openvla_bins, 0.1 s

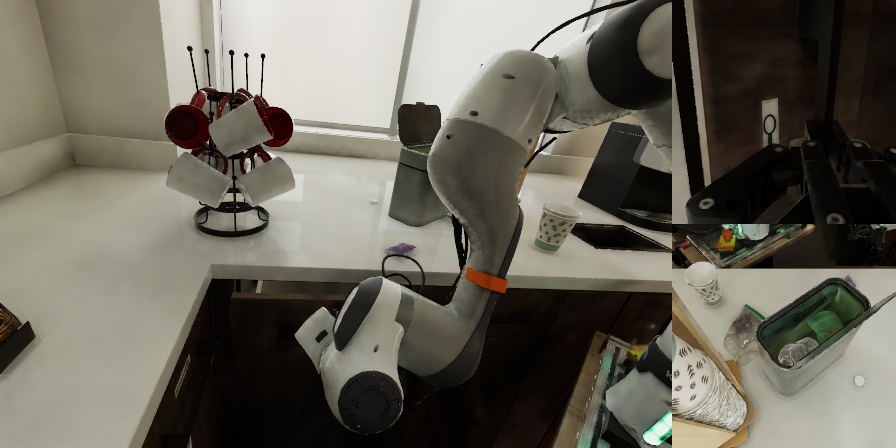R -7 240 684, -12 14 98, -3 99 -14, 13. Camera 394, 11 -90 -43

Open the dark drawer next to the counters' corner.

130 137 109 128 128 128 1
